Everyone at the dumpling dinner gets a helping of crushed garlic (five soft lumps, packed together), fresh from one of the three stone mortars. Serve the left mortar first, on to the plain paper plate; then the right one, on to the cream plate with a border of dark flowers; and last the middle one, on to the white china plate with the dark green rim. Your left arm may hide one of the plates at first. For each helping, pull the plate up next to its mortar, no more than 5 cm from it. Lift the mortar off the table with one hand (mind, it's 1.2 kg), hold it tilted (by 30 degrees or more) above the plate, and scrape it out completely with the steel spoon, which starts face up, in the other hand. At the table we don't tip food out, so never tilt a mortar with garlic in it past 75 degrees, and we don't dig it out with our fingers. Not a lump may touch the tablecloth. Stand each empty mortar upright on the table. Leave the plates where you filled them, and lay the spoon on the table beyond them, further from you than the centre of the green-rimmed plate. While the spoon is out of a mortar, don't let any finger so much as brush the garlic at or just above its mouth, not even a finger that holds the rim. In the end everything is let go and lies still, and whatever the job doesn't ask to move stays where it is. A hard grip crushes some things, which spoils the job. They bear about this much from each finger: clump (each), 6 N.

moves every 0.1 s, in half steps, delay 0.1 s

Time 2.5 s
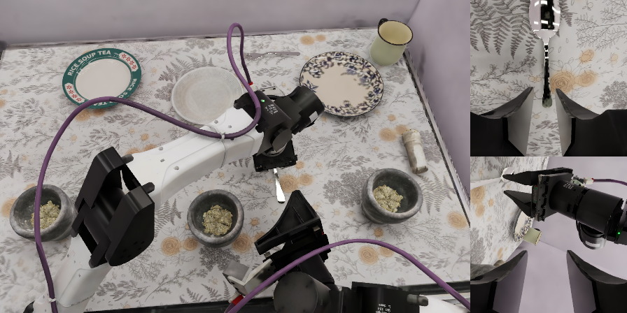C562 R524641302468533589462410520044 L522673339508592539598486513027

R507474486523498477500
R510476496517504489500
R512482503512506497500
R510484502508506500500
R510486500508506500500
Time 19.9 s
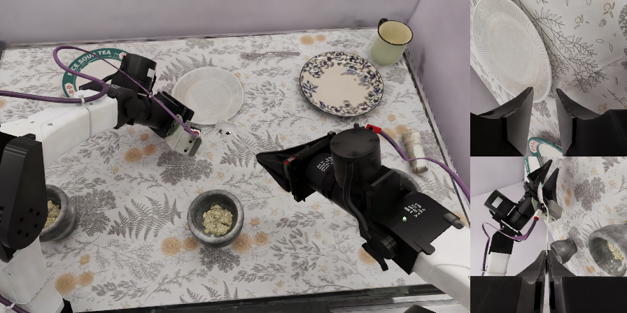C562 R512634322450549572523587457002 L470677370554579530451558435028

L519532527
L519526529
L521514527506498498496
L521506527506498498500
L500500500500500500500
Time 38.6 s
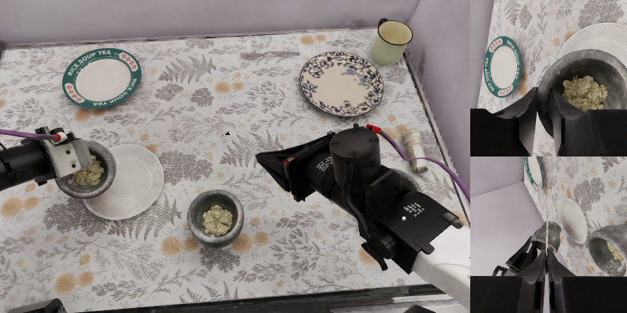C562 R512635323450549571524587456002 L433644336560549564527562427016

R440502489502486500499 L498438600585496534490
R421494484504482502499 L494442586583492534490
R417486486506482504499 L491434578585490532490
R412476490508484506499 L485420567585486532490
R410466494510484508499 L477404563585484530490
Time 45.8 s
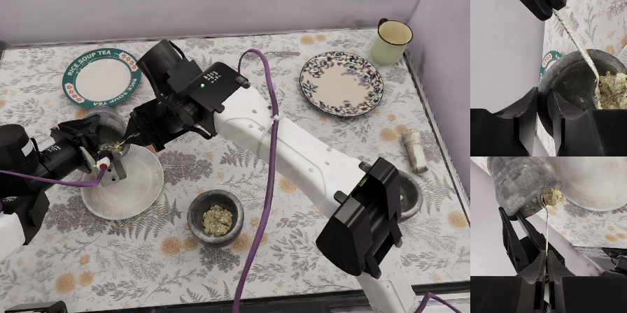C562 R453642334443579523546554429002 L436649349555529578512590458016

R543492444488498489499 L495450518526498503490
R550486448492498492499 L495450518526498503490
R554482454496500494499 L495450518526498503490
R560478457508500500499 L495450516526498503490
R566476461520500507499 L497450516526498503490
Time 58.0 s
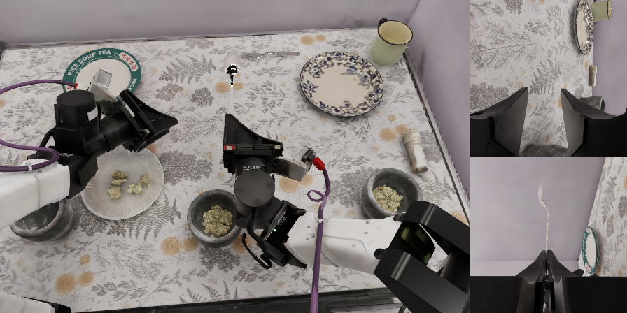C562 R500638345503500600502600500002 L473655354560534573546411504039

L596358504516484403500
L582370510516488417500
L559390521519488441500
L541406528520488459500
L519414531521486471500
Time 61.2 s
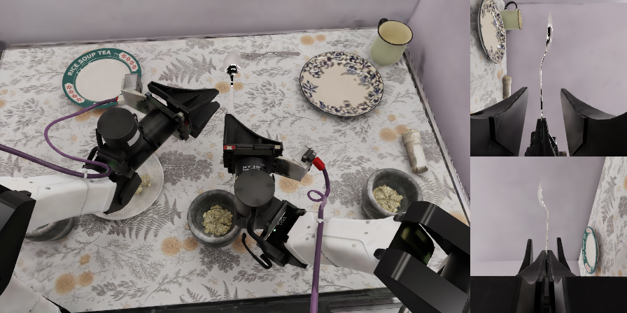C562 R500638345503500600502600500002 L492636356562499578499400499039

L535500514
L535496520
L531494521
L523496519
L517498519
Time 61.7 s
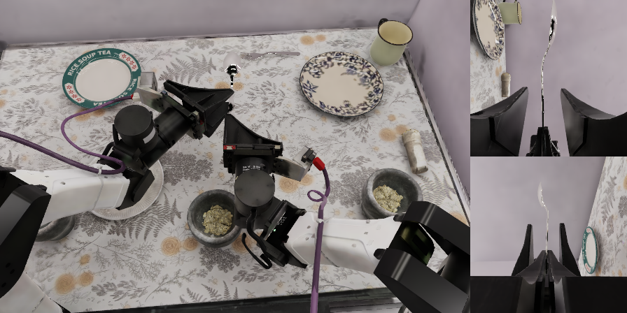C562 R500638345503500600502600500002 L499636357564499577499400500039

L507498514
L503498512
L500498510
L500496510
L500496508
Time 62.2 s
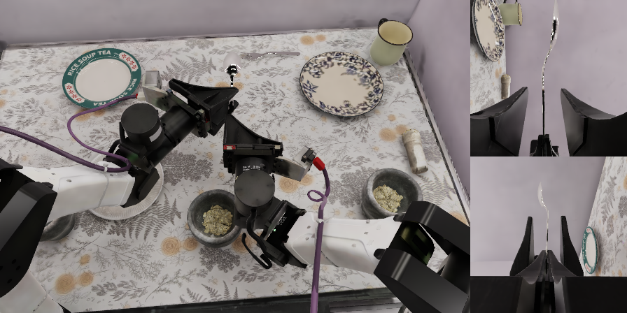C562 R500638345503500600502600500002 L500637358564500577499400500039

L500496508
L500496508502498500460
L500498504500500502460
L500500502500500502474
L498496502
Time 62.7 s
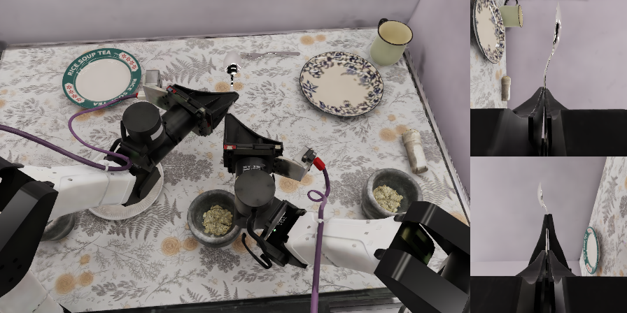C562 R500637345503499600501600501002 L500637359563500578500400500002

L498496502
L498496502
L498496502
L498496502
L498496500
L500496500
hold
L498496500
L498496500
hold
hold
L500496500
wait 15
R500502500500500500525
R500502500500498500525
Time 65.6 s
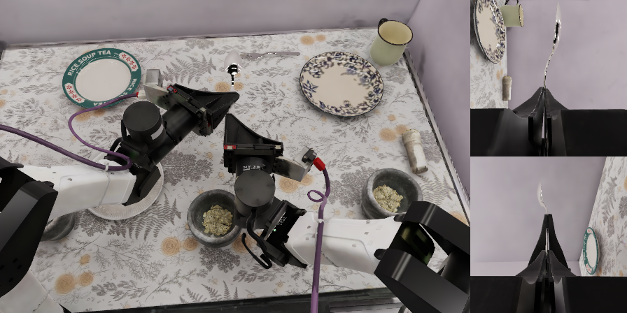C562 R500637345503500600501600500004 L501637359563500578501400500002

R500500502502498500522
R500500500 L498504496
L498504496
L498504496
L498504496
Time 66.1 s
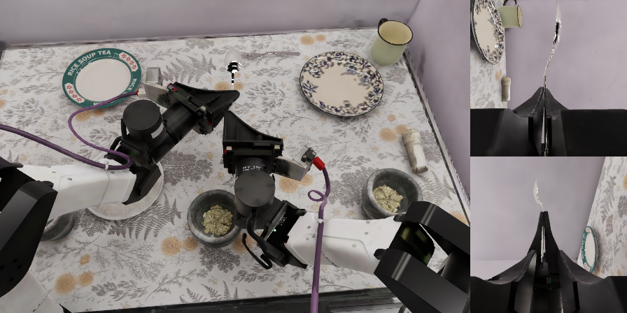C562 R500638344502500600502600500026 L501636359563500578500400499002

L498504496
L498504496
R512502497 L498504498
R522504491 L498506498
R537506488498502494500 L500508494492504500499
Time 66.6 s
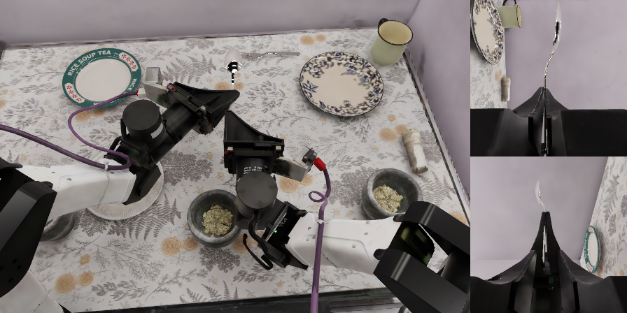C562 R500639344502499600502600501026 L501636359563500578500400499002

R545496488498502490500 L500508490488510501499
R548494498497502478500 L501502484478518503499
R548498510496504464500 L499500478472526503499
R537514526492502446500 L501504472462534504499
R527528531489500431500 L505508468456540506499
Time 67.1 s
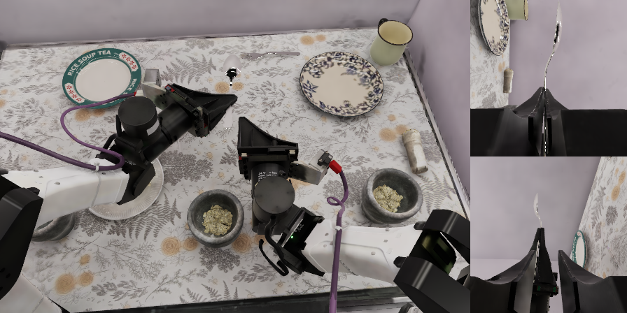C562 R508640343502500600515599499026 L499636357568509573502400510002

R524536535486498421500 L510510462452544506499
R522534537484498417500 L508514456448546506499
R522528539484496417500 L506516452448546506499
R522520541486496417500 L504516450448544506499
R526522541484494417500 L504512454456540504499
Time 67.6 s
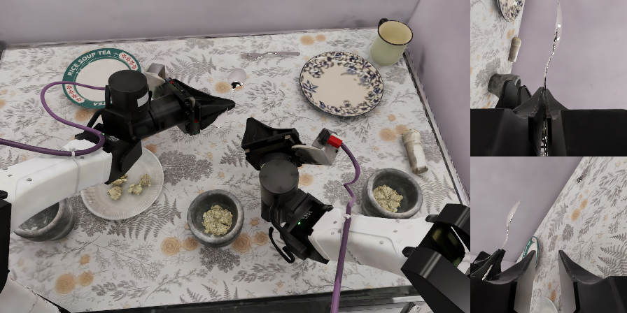C562 R512648349502509600558581492026 L499637352580527553510406533002

R530524541482494415500 L504508458462534502499
R534526540480492415500 L503508468472526501499
R538528538480490415500 L503508476482518501499
R542530536478488415500 L503508484488514501499
R547528534478488415500 L502504490492510500499
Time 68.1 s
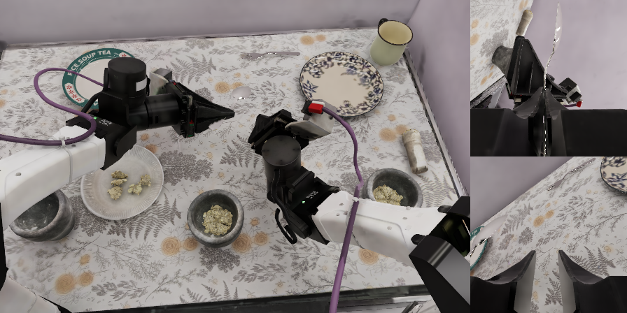C562 R520654355504519598591539489026 L499638347585535539515412546002

R547522534478486417500 L502500494496510500499
R549518532478486417500 L502498498498508500499
R551516532476484419505 L502498498498508500499
R555512530476482419505 L502504500
R557510529474480421500 L502512500
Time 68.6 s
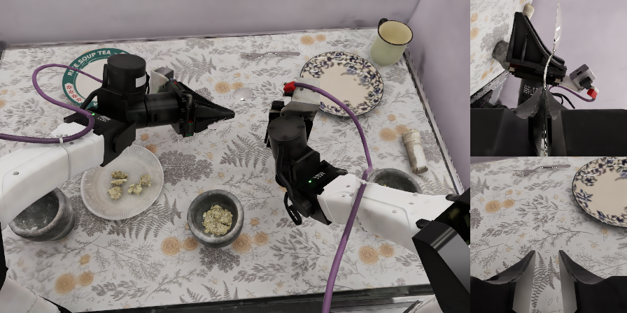C562 R528658359506528596600496495030 L500636347587534536516412545002

R559506529474478421500 L500516500
R557504529473476423500 L500512502
R557502527473474423500 L500504502
R559500525471472425500
R559498525471472425500
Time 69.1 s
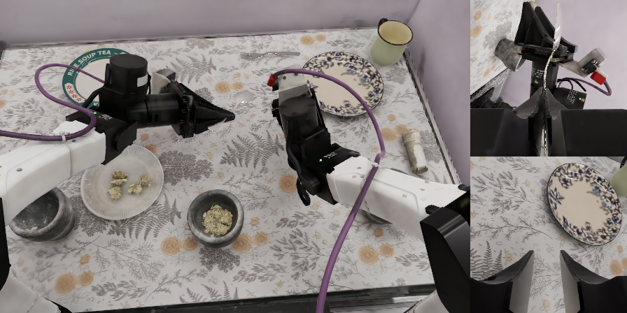C562 R539660363508540591587453514030 L500637347587535535517413546002

R559494525471470427500
R559492525471468427500
R559492523469466429500
R559488525469464431500
R557488523467462432500
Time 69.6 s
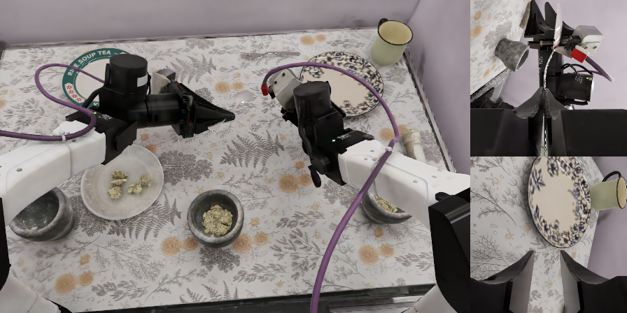C562 R551661367511552585555426539030 L500637347587535535517413546002

R557488523467460434500
R549504520469462443500
R543518518472464449500
R529542513478472461500
R520554511485480473500
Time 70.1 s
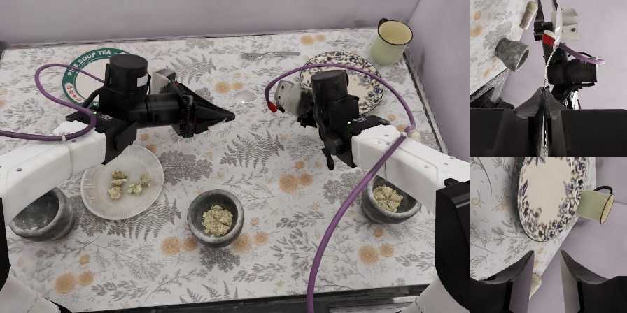C562 R560664369512563577518423561030 L500637347587535535517413546002

R512556509493488486500
R510554506498494494500
R510532506
R508510510
R507494512506504502500
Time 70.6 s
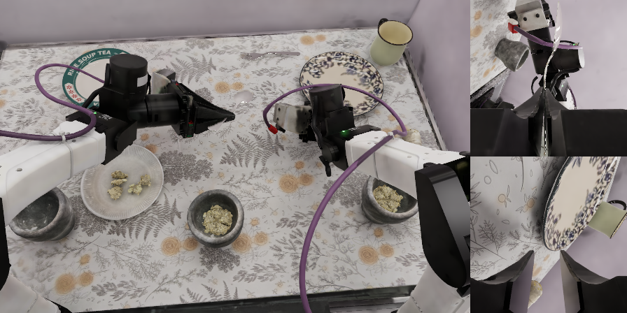C562 R560674369511566574508425566030 L500637347587535535517413546002

R508490510506506502500
R510494508504506502500
R510494506504506502500
R510494506
R508496504
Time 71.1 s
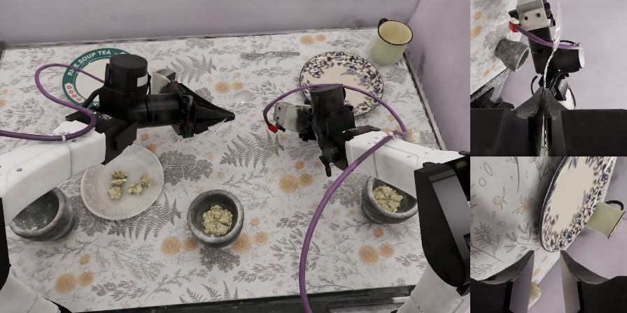C562 R561673370511565575508424565030 L500638347587535535517413546002

R504498504
R502498502
R502496502
R502494502
R500494502
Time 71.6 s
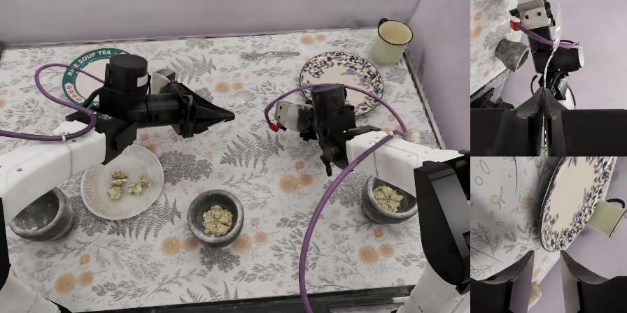C562 R561674370512565575509424565030 L500638347587535535517413546002

R500494502
R500494502
R498494502
R498494504
R498494504
R498494504
R498496502
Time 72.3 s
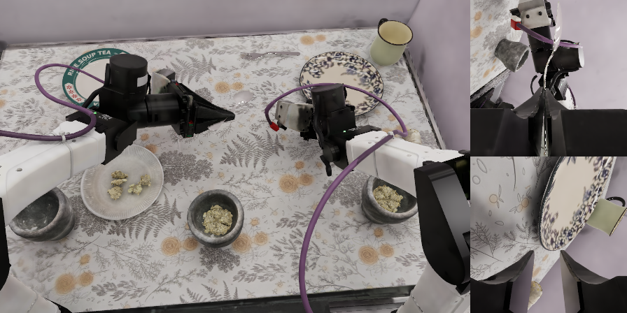C562 R561673370512565575510424564030 L500637347587535535517413546002

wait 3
R500504504
R502508508
R503518516
R505528522
R509536526
R509538528
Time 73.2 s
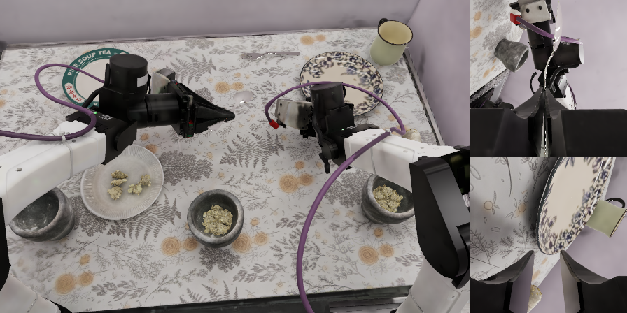C562 R562676373513565575511424564030 L500637347587535535517413546002

R507534530
R505530532
R501526528500494500500
R499520524500494500500
R497514516500492500500
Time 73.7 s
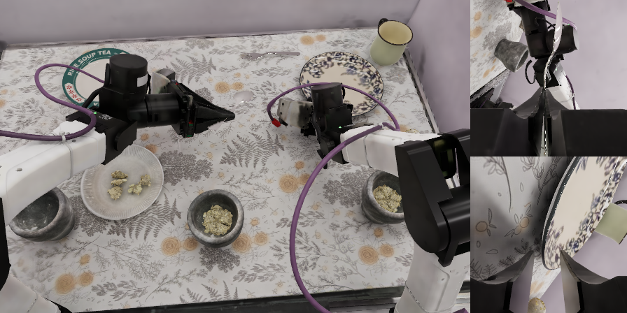C562 R564681377515565574511424564030 L500637347587535535517413546002

R496508510500492500500
R496506506500494500500
R496508504
R496508504
R496508504
